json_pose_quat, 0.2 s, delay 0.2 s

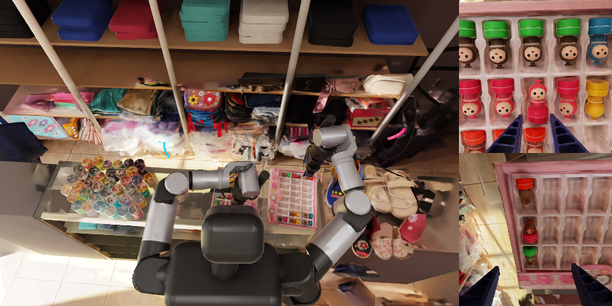R 480 -343 121, 7 7 -100, -99 15 -6, 69. L 351 -30 40, 7 23 -97, 99 -13 5, 27. Camera -134 -30 1221, 54 2 -84, 1 -100 -1
{"right": {"position": [0.480, -0.343, 0.121], "rotation": [0.049, -0.651, 0.758, 0.005], "gripper": 0.069}, "left": {"position": [0.351, -0.030, 0.040], "rotation": [0.063, -0.742, -0.658, -0.106], "gripper": 0.027}}

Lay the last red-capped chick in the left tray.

{"right": {"gripper": 0.070}, "left": {"position": [0.339, -0.018, 0.104], "rotation": [0.061, -0.743, -0.657, -0.108], "gripper": 0.070}}
